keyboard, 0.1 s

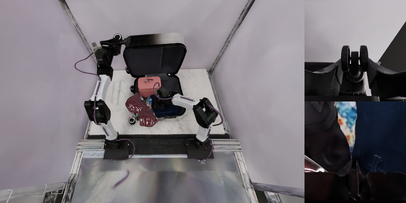R -15 876 443, -52 82 23, 85 53 1, 9. L -236 469 730, 15 -26 95, 2 -96 -26, 47. Camera 963, -3 87 50, 100 3 0

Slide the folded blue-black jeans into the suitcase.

R> a2 f1 j1 x9 L> x10
